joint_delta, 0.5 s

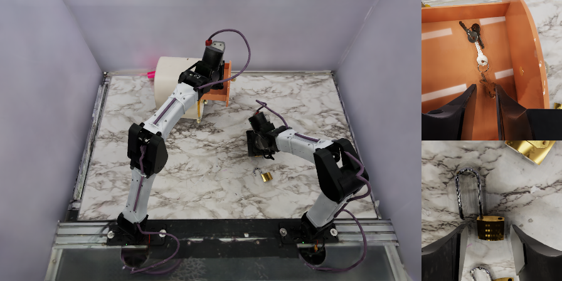R joints 28 99 57 -23 10 21, 319 -154 17, 43 4 -90, 9 -100 0, 52. L joints -31 127 127 -35 -10 -16, 528 14 215, 78 -26 -57, -24 -96 11, 23. Camera -154 49 962, 49 -1 -87, -1 -100 0

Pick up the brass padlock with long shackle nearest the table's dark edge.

R498498492503497495448 L497518651380498508501
